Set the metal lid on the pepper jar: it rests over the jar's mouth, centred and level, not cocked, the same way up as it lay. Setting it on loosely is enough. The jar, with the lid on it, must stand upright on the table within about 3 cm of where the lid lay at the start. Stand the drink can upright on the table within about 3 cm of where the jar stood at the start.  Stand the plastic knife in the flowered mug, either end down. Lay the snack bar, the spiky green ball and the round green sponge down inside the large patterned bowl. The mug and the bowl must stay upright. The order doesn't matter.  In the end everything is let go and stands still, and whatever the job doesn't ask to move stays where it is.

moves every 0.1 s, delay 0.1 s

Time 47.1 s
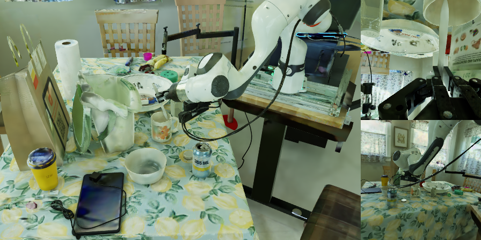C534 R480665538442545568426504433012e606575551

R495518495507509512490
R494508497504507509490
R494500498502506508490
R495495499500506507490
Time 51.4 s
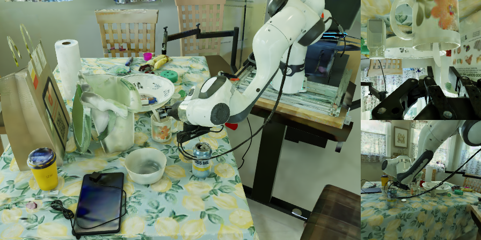C534 R485674527448544573418497443030e603589546

R525509474476501479500
R524511474476501479500
R524513474475501480536
R524514473475501480536
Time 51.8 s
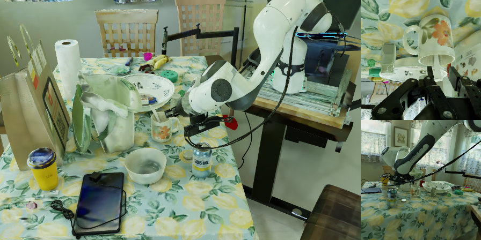C534 R494675519458567561417498445032e602578551

R524515473475501481532
R524516473475501481523
R522516475476500483513
R519515478477500484500
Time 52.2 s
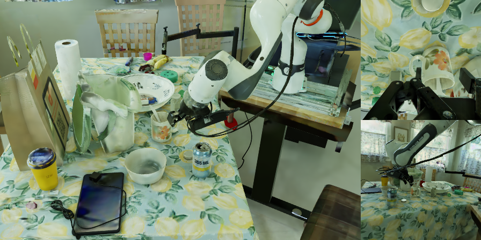C534 R501678510472586544415500447065e600572556

R513511486483500488500
R510510489485500489500
R508510490486500490500
R507510490487500491500
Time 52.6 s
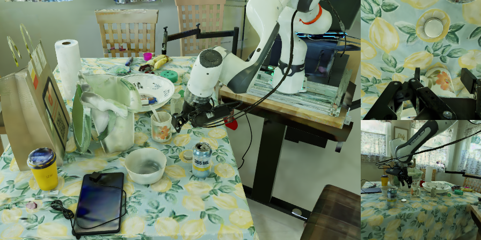C534 R507681504482594529415500447066e598568560

R505509492487500491500
R503507493488500492500
R502507494488500492500
R499505497491500494500
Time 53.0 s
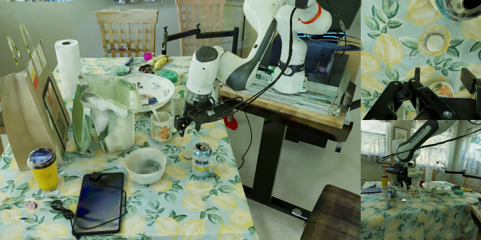C534 R510683501489598519415501448066e596566562

R498505498490501494500
R498505497489501493500
R498505497488501493500
R496504499488500493500
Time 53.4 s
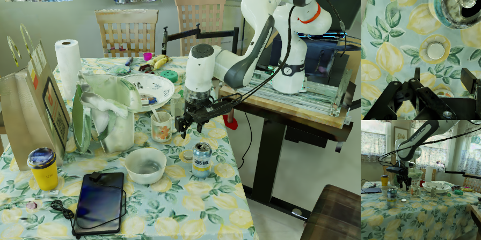C534 R512684499494599512414501448066e595565564

R495503501490500494500
R495503501491500495500
R494502502493501497500
R494503501495500498500
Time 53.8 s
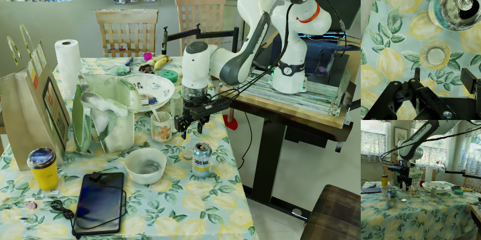C534 R512684499499600504414502449066e593564567

R494503502496500498500
R494503502496500499500
R493503502497500499500
R493502503
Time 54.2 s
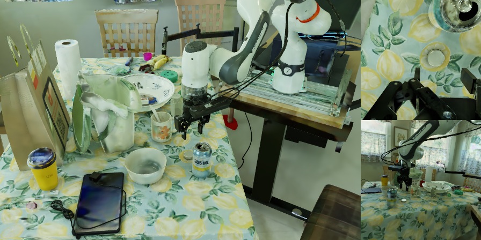C534 R512684499500600502414501448066e592564567

R495502502
R497501500
R499501498
R500502498
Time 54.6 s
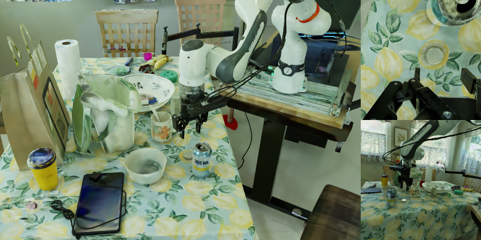C534 R511685500501600500414501449066e592564568

R500502498
R499501499
R499501499
R499501499
R499501499
R499501499
R499501499
R499501499
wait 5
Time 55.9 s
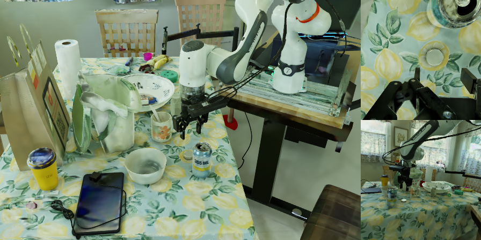C534 R511685499501600500414501448066e592564568

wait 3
R499508502
R499517502
R498529501
R497538500
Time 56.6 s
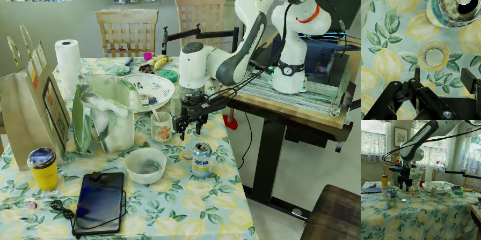C534 R511687499501600501414501448066e591565567

R498541499
R498538498
R498527497
R499520497
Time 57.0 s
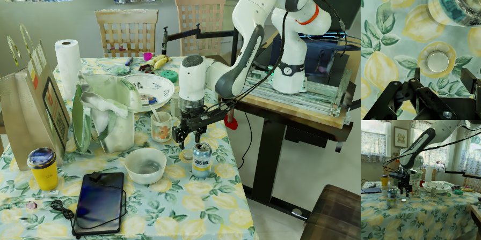C534 R510699500500600502414501449066e589571564

R499515496
R500513496
R500510496
R501509497
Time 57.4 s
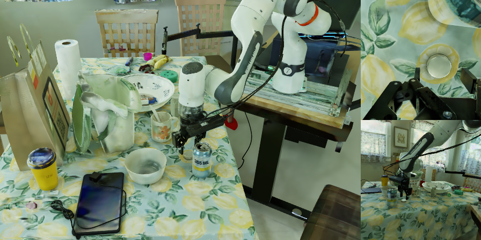C534 R510704500500600502414501449066e588574562

R501509497
R501509497
R501508497
R501508496
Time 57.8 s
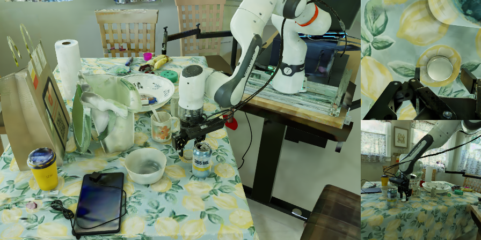C534 R510706500499600502414501449066e587576562

R501509496497500498500
R502506496497500498500
R501504497
R501502497
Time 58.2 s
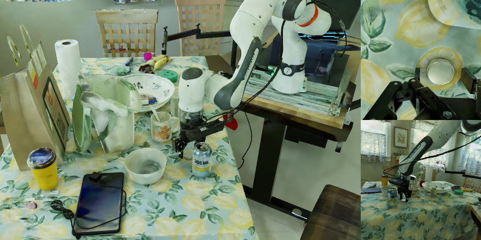C534 R510708500500600502414501449066e587577561

R501501497
R501500497
R501500498
R501500499498499499460
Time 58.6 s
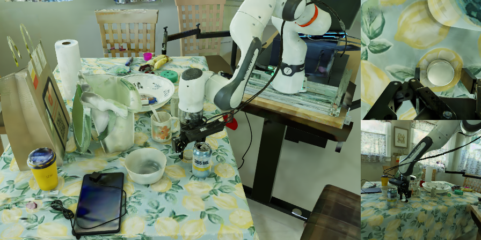C534 R510709500500600502414501449066e587577561

R500500500499499499460
R501500500499500500460
R501499500500500500460
R502499500500500500460
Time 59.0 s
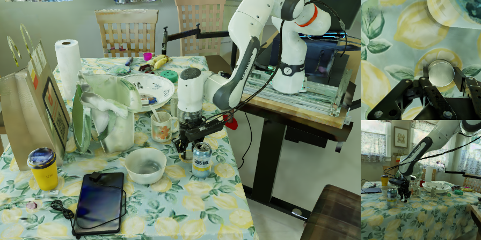C534 R510709499501600500414501449043e586577562

R502500500500500500460
R501499501500500500460
R501499501
hold
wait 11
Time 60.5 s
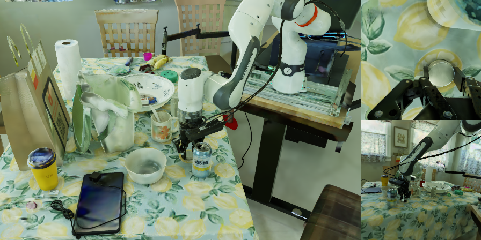C534 R510709499501600500414501449042e586577562

hold
hold
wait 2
R500492500
R500484500
